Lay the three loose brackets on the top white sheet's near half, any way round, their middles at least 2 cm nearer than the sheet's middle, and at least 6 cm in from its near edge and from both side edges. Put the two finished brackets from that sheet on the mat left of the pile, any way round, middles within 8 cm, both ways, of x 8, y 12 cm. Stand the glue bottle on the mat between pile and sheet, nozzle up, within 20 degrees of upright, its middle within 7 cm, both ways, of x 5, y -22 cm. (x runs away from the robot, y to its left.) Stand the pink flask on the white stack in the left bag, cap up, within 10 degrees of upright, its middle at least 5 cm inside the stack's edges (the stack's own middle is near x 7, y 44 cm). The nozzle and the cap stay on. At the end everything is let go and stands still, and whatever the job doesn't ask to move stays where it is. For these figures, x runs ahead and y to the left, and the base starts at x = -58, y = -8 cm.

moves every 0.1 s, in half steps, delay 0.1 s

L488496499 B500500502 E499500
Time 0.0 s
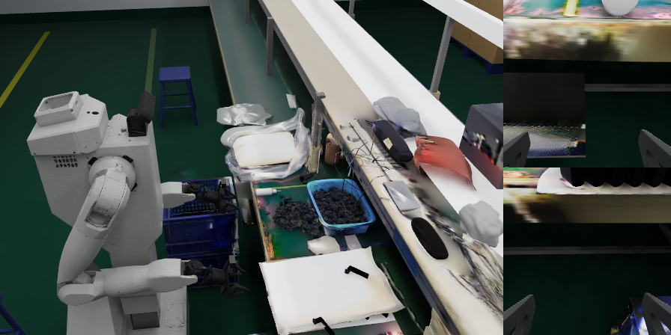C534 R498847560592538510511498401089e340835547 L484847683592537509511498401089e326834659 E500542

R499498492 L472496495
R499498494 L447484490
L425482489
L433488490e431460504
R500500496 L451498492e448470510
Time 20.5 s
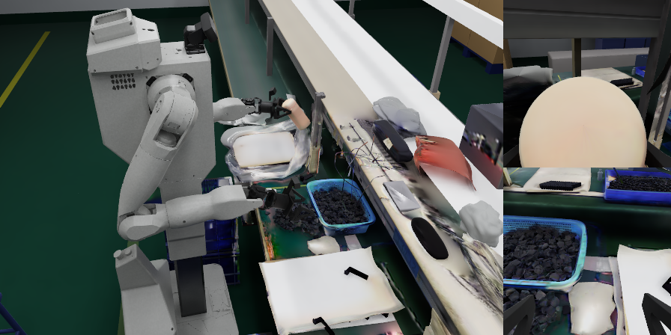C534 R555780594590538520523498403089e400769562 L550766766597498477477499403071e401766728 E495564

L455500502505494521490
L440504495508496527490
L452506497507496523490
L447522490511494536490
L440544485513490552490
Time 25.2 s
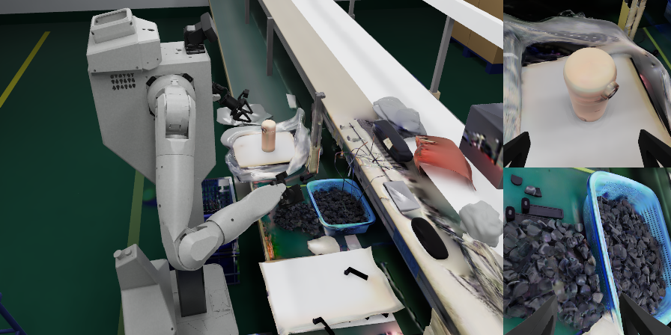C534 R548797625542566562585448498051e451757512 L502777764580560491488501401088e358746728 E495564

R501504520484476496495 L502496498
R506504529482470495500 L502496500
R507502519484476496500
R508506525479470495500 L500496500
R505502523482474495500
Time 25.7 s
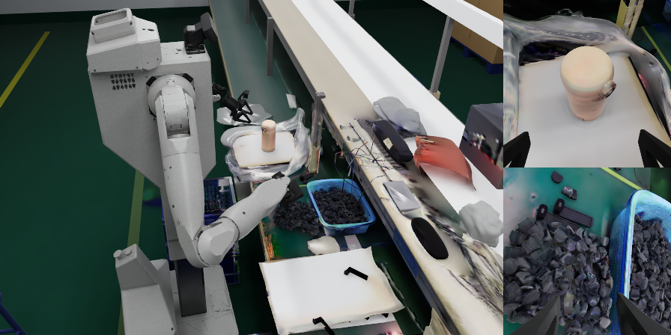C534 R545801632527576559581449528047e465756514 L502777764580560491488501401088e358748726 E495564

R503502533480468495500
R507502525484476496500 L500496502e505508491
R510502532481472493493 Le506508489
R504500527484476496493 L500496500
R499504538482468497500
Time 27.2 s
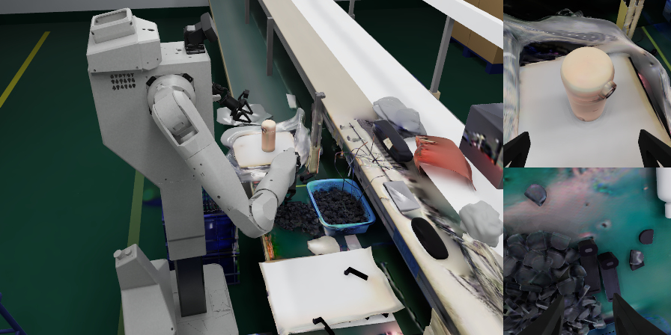C534 R540815655498599511511489599040e501755547 L502777764579560491488501401088e359749725 E495564

R505502537482472495500 L502496502
R502498527490482497500e531480537 L502496502
R505498509494492497500e522482513
R510494499
R510490501
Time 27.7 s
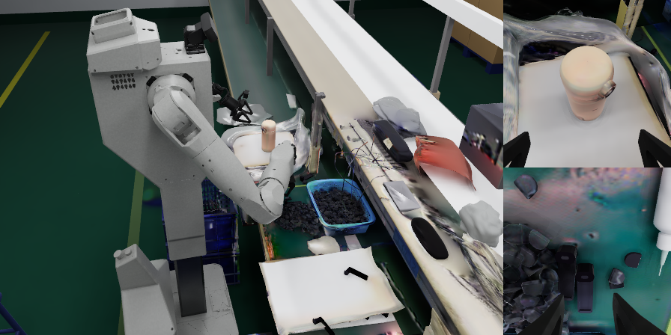C534 R539817662501600499491501600040e509753559 L501777764580560491488501401088e359750724 E495564

R502496500
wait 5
R500496500
hold
hold
hold
R500510498500500502495
R501522496502500502495
R501546496
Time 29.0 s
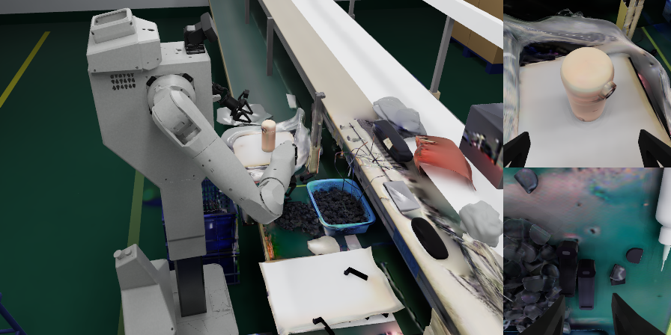C534 R540817662500600499491501600037e509753559 L502777764580560491488501401088e359750724 E495564

R499562496
R493558493
R488542496
R493514505500500500464
R497502506500500500464
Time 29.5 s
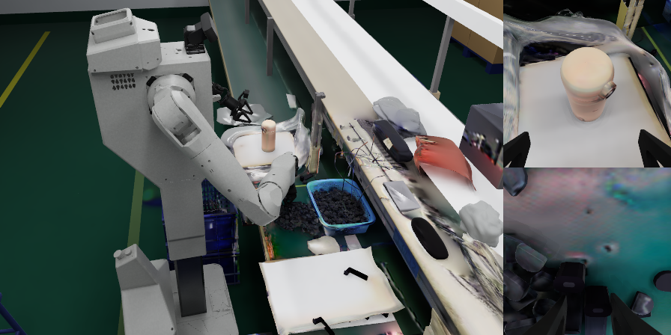C534 R540830660499600499492501600028e506755559 L502777764580560491488501401088e359750724 E495564

R501496504500500498479
R502496502500502498480
R500496502500500500480
R500496502500500500480e506492499
R500496502
R506494501
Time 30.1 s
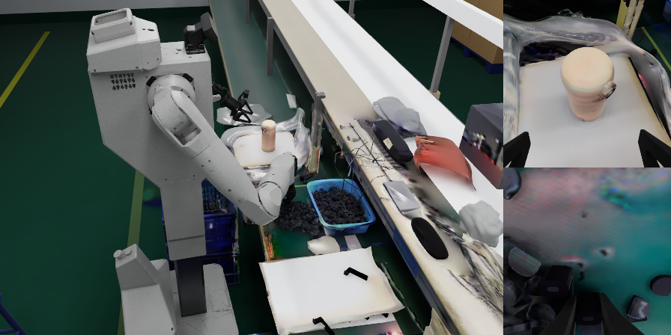C534 R540830660500600499491501600020e506755560 L502777764580560491488501401088e359750724 E495564

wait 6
L500496500
hold
R500496502
hold
hold
R500484500
R500472500
R502440498
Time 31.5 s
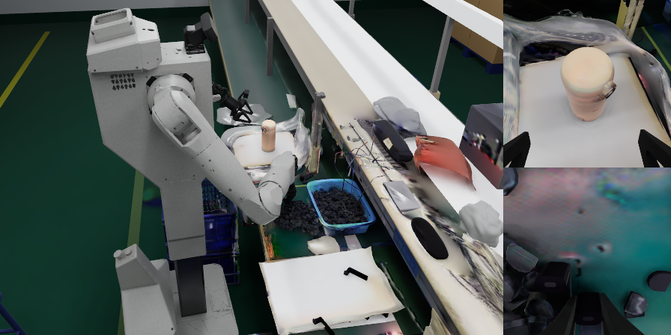C534 R540829661500600499492501600020e507754559 L502777764580560491488501401088e359750724 E495564

R502412498
R510404473500512498490
R512412447500522498490
R504452402500534500490e500466403
R500486371498542500490e485466381
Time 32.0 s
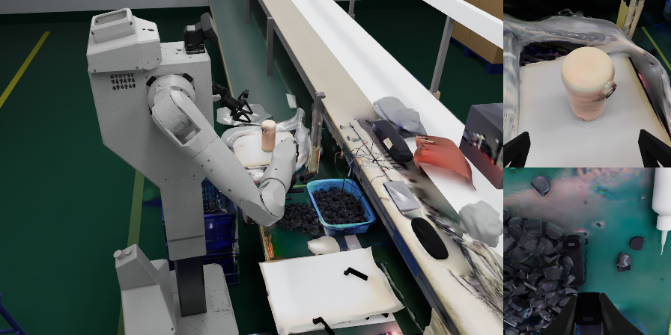C534 R540809657500600501502499600020e509751552 L502777764580560491488501401088e359750724 E495564

R500504348496550499490e467466368
R499504340496554501490e453466366
R495504340498556502490e445462367
R497500340498556500490e440454370
R496502336498558500490e434448371
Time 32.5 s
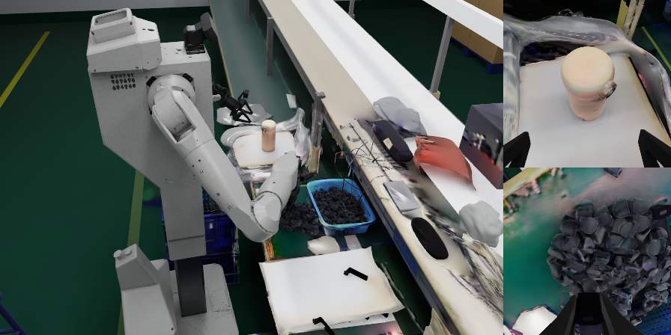C534 R541809627500600500540500592020e502744526 L501777764580560491488501401088e359750724 E495564

R492504333498558502490e429442377
R492504329498558502490e426436380
R493504327496558501490e426428386
R491504327496560501490e427420392
R488504329496558501490e429414401
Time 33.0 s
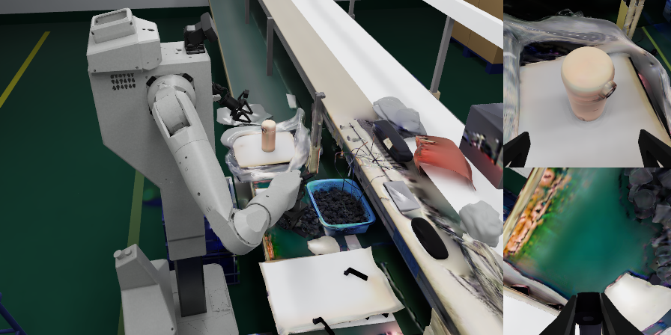C534 R541809595501600501575499566020e489732502 L502777764580560491488501401088e359750724 E495564

R488504331496558501490e432410409
R488504331495558503490e437406418
R488522349495550503490e446420438
R487538367495542503490e458440456
R487556411495524503490
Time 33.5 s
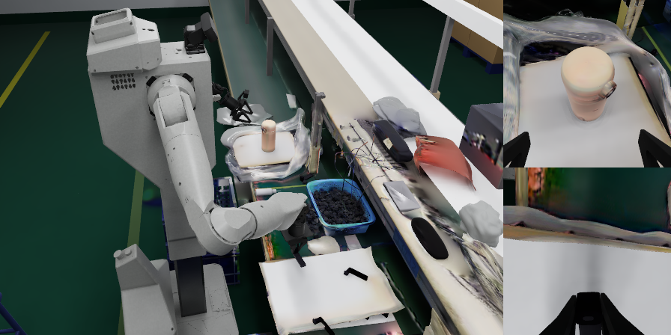C534 R542811561502600501596498526020e476716485 L502777764580560491488501401088e359750724 E495564

R484564459497510504490
R486550498
R493534509
R499512506502500500521
R504500503500500498521
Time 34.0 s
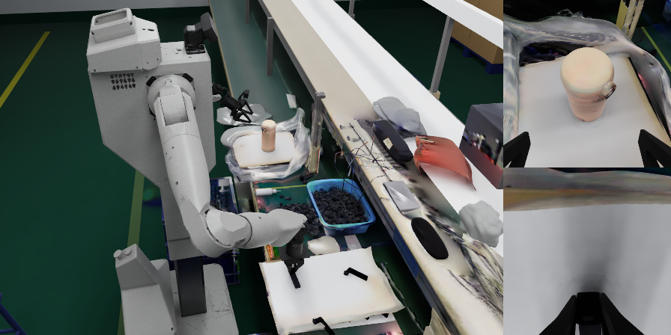C534 R539823552499600499598502517020e472717484 L502777764580560491488501401088e360750724 E495564

R502496500500500500518
R502496502
R500496502
hold
R500496500
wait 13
R500484500
R500472500
R506448489500498500500
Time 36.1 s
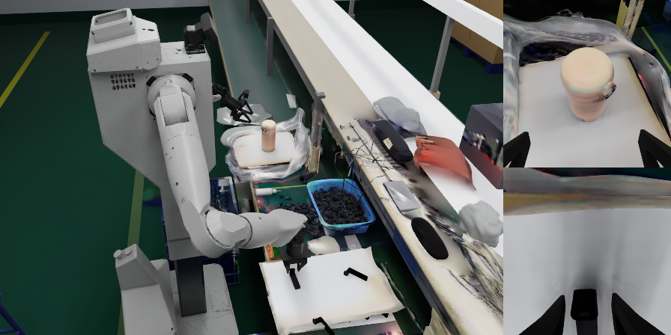C534 R540822552500600500598500518038e472716484 L502777764580560491488501401088e360750724 E495564

R510430471500498500500
R526442431502492500500
R535464398504488501500
R541488370502488502500
R540498364502488502500
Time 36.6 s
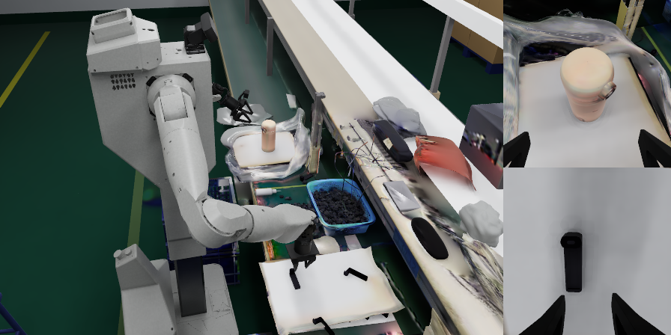C534 R546810540499600504597500525038e473703479 L502777764580560491488501401088e360750724 E495564

R541498366504488503495
R543496371506486503495
R542496373506486503494
R544496373506488501500
R542494389506490501500
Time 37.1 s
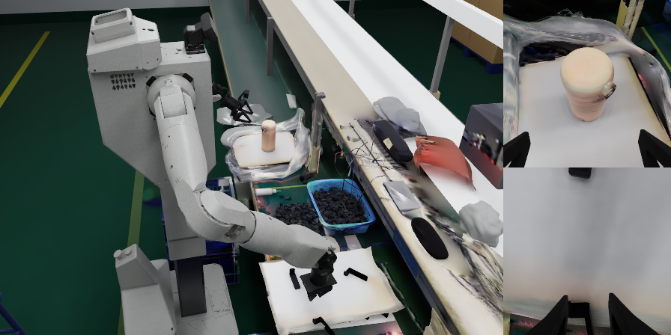C534 R555811509495599510593501538033e473696476 L502777764580560491488501401088e360750724 E495564

R540494403504490501500
R529494437502494500500
R515500468502496500500
R505500493
hold
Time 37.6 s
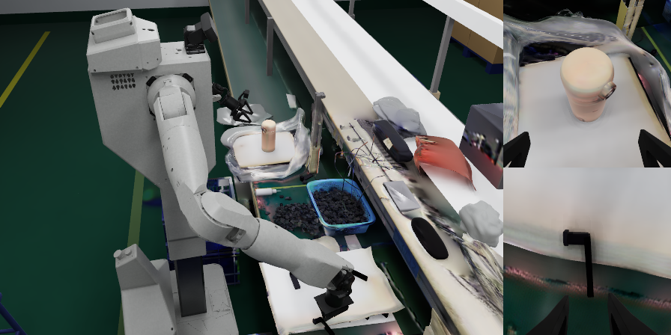C534 R563809491495599512590499543032e474698477 L502777764580560491488501401088e360750724 E495564

hold
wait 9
R500506500
R500514502502496500500
R499534508502492500500
R498550514502492500500
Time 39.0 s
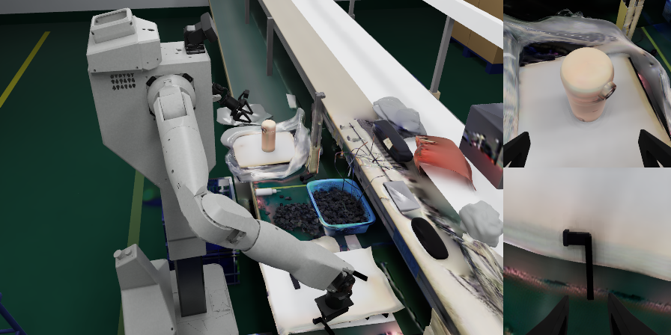C534 R563812490494599512589500545032e474700478 L502777764580560491488501401088e360750724 E495564

R496554516
R495550518
R501532510
R503518507
R503506505500498500467
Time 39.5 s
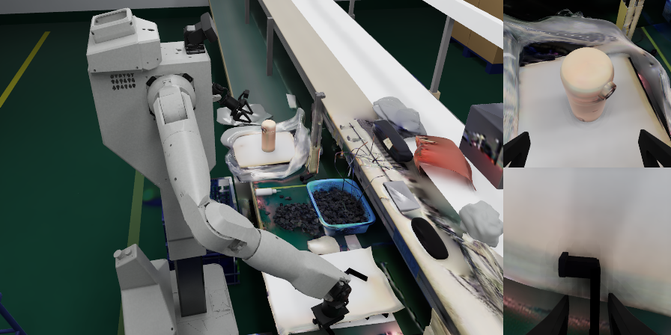C534 R561824493492599512588501548032e475709481 L502777764580560491488501401088e360750724 E495564

R504498503500498500467
R506494501500500498482
R504494499
R500496498500500500494
R500496500500500500494
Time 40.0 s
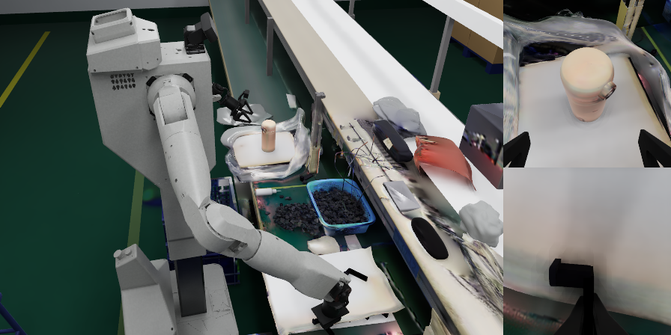C534 R561825493492599512587501549006e475710482 L502777764580560491488501401088e360750724 E495564

R502496500500500498494
R500496498
hold
R500496498
R500496500
R500496500
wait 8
R500484500
R500470500
R499442506
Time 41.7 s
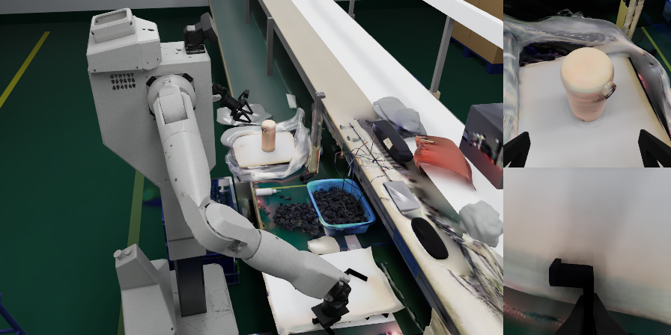C534 R561824494493599512587500549006e475709481 L502777764580560491488501401088e360750724 E495564

R500420514
R496430554
R490454583
R483478619502502502494
R472498639
